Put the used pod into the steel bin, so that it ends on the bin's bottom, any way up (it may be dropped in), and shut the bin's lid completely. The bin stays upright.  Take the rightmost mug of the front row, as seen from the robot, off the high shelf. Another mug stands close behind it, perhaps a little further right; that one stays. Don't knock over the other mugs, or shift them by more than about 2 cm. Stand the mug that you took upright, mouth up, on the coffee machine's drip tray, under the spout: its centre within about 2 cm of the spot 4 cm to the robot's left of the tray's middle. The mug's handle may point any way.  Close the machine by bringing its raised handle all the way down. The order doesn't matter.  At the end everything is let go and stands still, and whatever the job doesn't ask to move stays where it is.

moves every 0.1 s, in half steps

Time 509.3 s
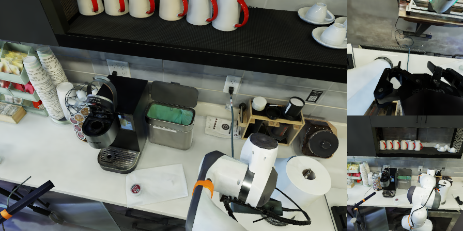C549 R560698316503599485401504511088e499599227

R469510512502490502500
R440520522506480504500
R399534537510468507500
R368540546513458509500
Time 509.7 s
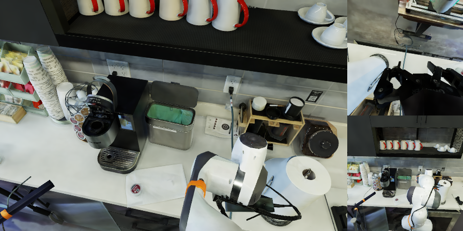C549 R555700319503599485400504504088e499599227

R352542549517454509500
R348542547519452511500
R348540545519450511495
R350540543519450511495
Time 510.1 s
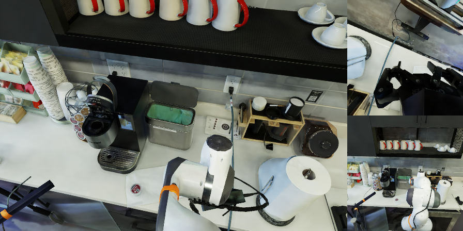C549 R530709328501600492402499478086e497599226

R352540543519450511494
R352540543519452511500
R354540545517452511500
R354542547517452511500
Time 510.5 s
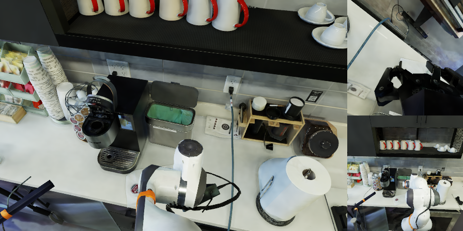C549 R508715335497600500410498456083e496599227

R354546551515450513500
R356550553515450513500
R355552555515450511495
R357552556515450511495
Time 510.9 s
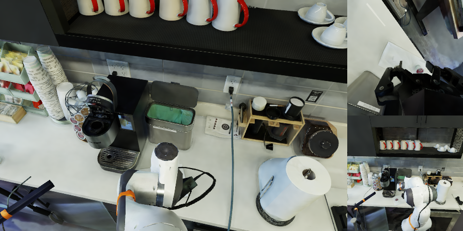C549 R487721341492599506424498435079e495600233

R355552557515450511500
R355550559513452511500
R375542557511458509500
R396534552509466509500
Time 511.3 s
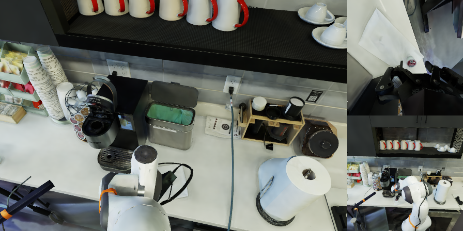C549 R468728346486599509439499421077e493600242

R435522541508478507500
R466510530506486506500
R484502521504492504500
R491496517504496504500
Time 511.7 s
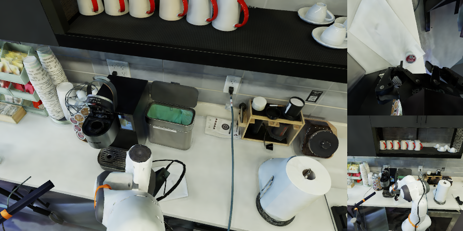C549 R461731350484598509447499415077e491602248

R493494514
R493494514
R495496510
R495498508
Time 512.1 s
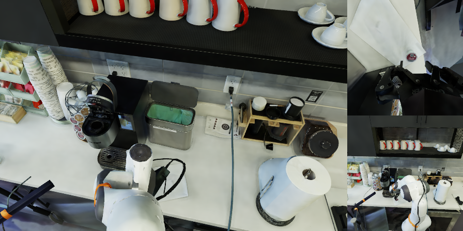C549 R461730351482598511447500415077e491602248

R498502504
hold
hold
hold
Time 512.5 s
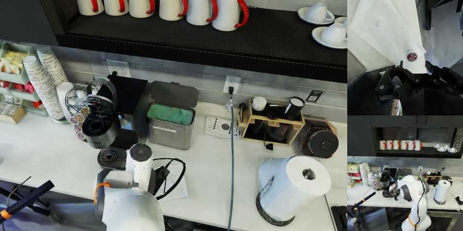C549 R460731352482598511447500415077e491602249

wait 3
R500516500
R500532500
R500556502500500500495
R500576500500500498495
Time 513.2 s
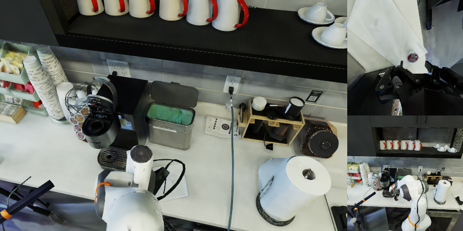C549 R460735352482598511447500415074e490603252

R500576500
R498570498
R496554498
R494540500
